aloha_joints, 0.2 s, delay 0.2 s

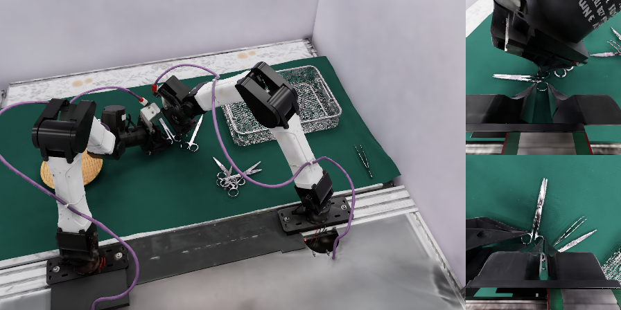R joints 42 121 82 -17 7 11, 377 13 18, 50 27 -82, 49 -87 1, 4. L joints -20 114 43 39 45 23, 359 56 19, 33 -87 -36, -94 -35 0, 28. Camera -510 49 1008, 60 -14 -78, -23 -97 0
[-0.354, 1.989, 0.753, 0.684, 0.791, 0.403, 0.31, 0.734, 2.117, 1.427, -0.288, 0.123, 0.185, 0.04]

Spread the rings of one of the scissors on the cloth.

[-0.249, 2.038, 0.953, 0.201, 1.067, 0.801, 0.00, 0.735, 2.117, 1.427, -0.296, 0.110, 0.183, 0.00]
